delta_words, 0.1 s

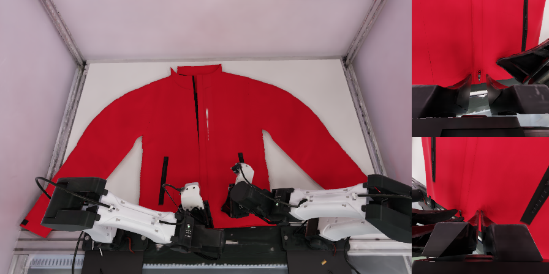R 40 921 264, -55 72 41, 83 47 29, 0. L -32 913 222, 18 74 65, 96 -26 4, 32. Camera 954, -2 87 49, 100 3 0

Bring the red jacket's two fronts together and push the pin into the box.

R right 9 down 9 near 4 tipnear 1 tipright 2 L down 6 away 3 tipaway 0 open 1
